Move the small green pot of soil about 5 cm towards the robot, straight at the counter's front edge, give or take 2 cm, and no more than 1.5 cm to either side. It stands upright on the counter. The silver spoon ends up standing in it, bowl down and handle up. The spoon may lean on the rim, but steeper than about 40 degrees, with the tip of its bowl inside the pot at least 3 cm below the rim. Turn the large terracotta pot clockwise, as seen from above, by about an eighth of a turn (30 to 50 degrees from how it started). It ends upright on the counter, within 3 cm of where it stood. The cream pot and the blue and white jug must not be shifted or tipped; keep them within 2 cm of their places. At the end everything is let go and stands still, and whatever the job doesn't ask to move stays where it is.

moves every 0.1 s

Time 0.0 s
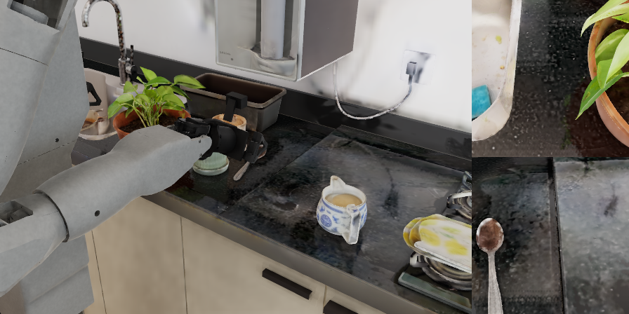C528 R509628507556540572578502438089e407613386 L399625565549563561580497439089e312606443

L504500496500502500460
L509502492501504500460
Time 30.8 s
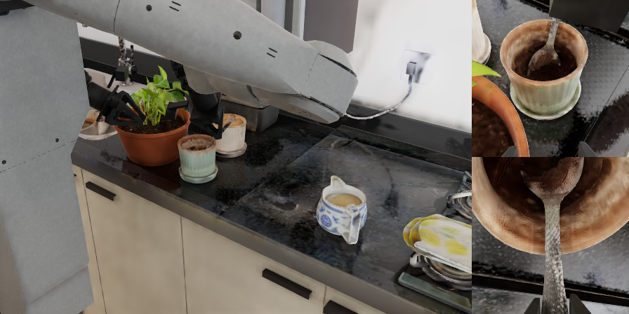C528 R490634525527594520511476597016e528567420 L442626531586550495494500400033e296609491

hold
hold
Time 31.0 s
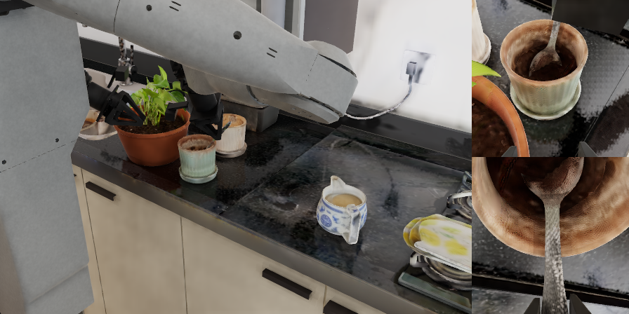C528 R489634524527594520511477597016e528567421 L442626531586550495494500400033e296609491

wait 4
R500500500500500500530
R500500500500500500530
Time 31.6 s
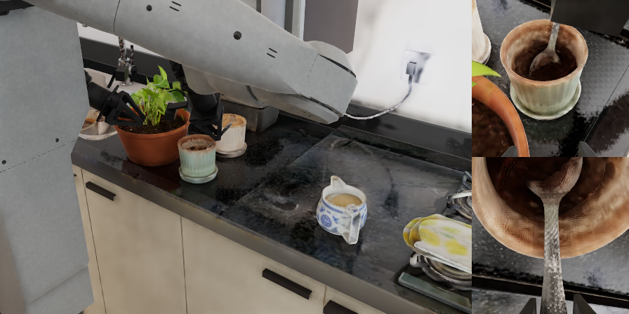C528 R489634525527594520511477597030e528568421 L442626531586550495494500400033e296609491

R500500500500500500524
R500500500500500500505
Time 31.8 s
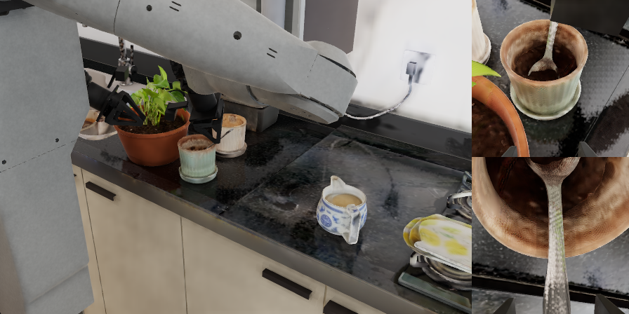C528 R489634525527594520511477597044e528568421 L442626531586550495494500400033e296609491

hold
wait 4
R499496499
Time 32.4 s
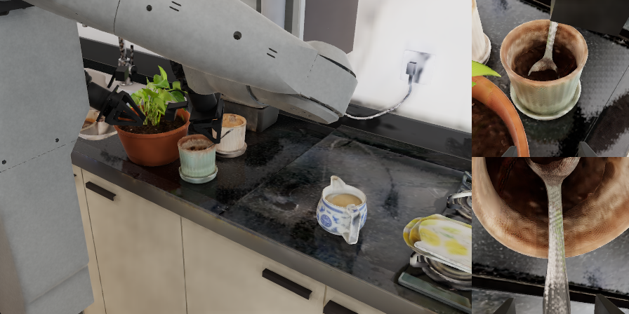C528 R489634524527594519511477597044e528568421 L442626531586550495494500400033e296609491

R499491498
R502483494501500501500
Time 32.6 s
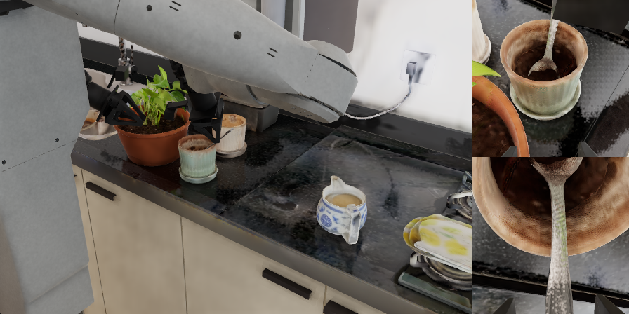C528 R489633524527594519511477597044e528567420 L442626531586550495494500400033e296609491

R504476491502501502500
R514473482503503504500e502491466
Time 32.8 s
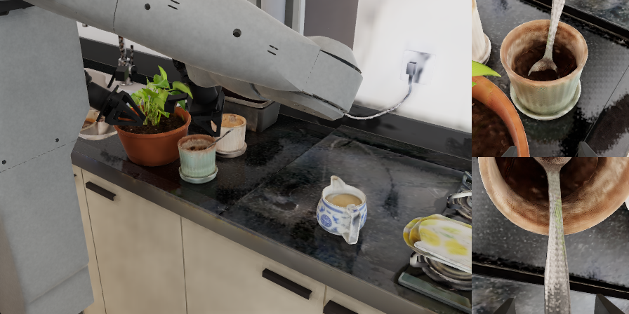C528 R490627523525594521513475596044e529565417 L442626531586550495494500400033e296609491

R520472477504503506500e501488454
R528478467505504509500
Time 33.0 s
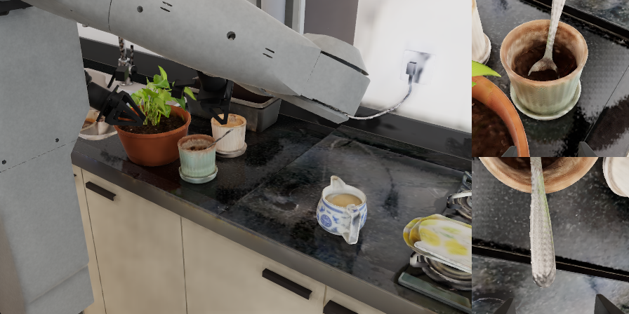C528 R495619521521594526516471594044e529562409 L442626531586550495494500400033e296609491

R531487459504505511500
R532488465504505511500e498469440
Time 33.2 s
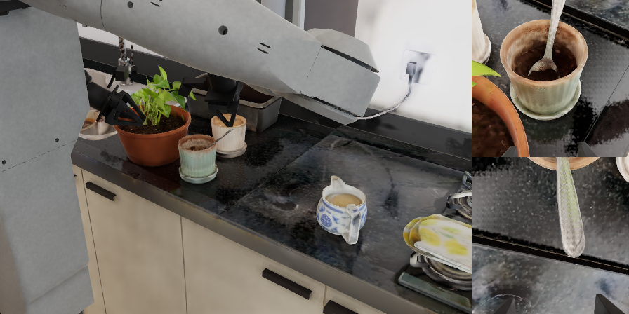C528 R499617514514595527520470593044e529557398 L442626531586550495494500400033e296609491

R533485469505506510500e496468446
R525490475503504506500e497474460
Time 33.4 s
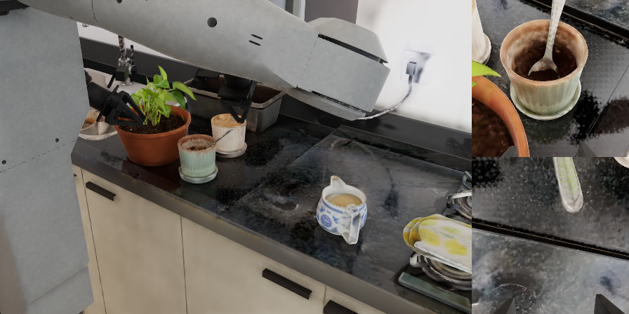C528 R506613510510595531526467591044e529552389 L442626531586550495494500400033e296609491

R515498479501502504500
R504501491
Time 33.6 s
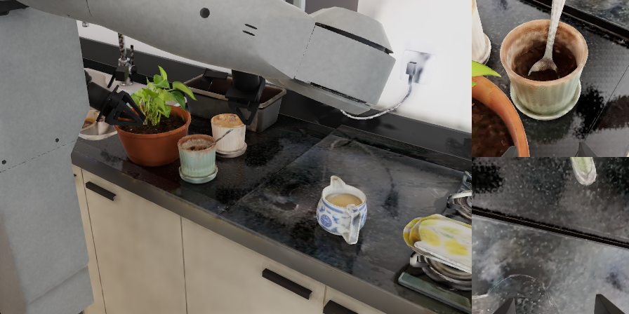C528 R508613507508595531527468591044e528549385 L442626531586550495494500400033e296609491

R500501496
hold
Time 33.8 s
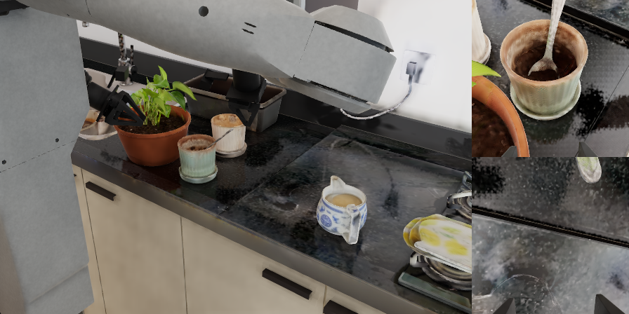C528 R508613506507595531528468591044e528548384 L442626531586550495494500400033e296609491

hold
hold
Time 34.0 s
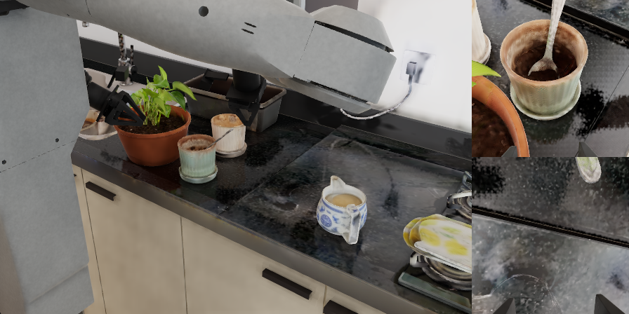C528 R508613506507595531528468591044e528548384 L442626531586550495494500400033e296609491

hold
hold
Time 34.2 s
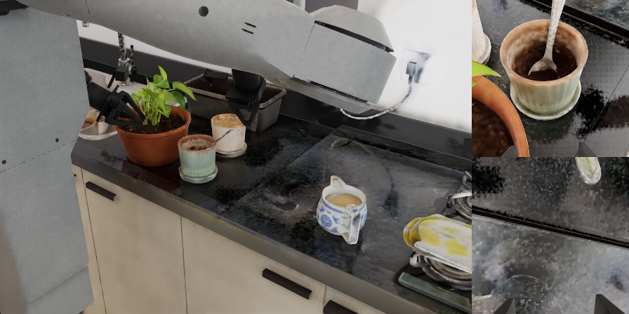C528 R508613506507595531528468591044e528548384 L442626531586550495494500400033e296609491

hold
hold
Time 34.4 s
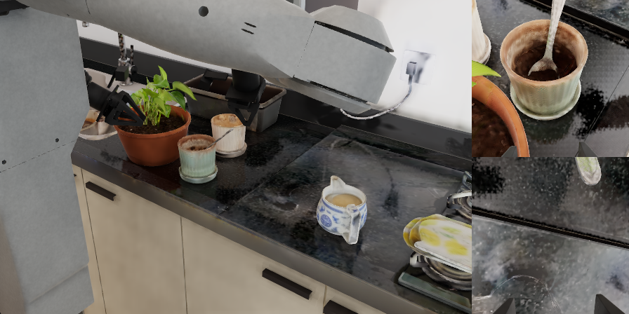C528 R508613506507595531528468591044e528548384 L442626531586550495494500400033e296609491

hold
hold
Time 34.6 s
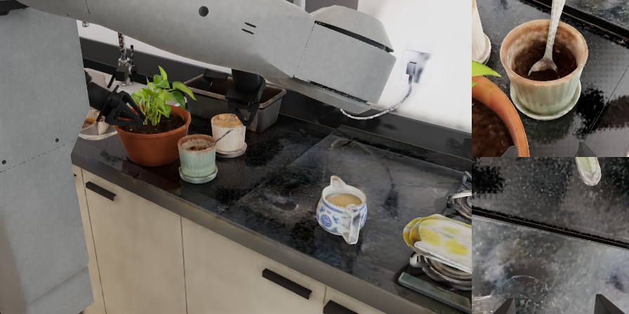C528 R508613506507595531528468591044e528548384 L442626531586550495494500400033e296609491

hold
hold
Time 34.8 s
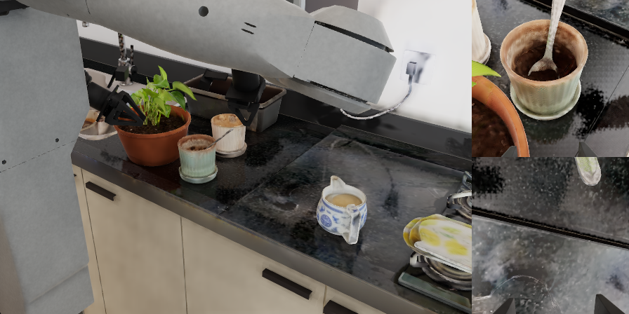C528 R508613506507595531528468591044e528548384 L442626531586550495494500400033e296609491

done
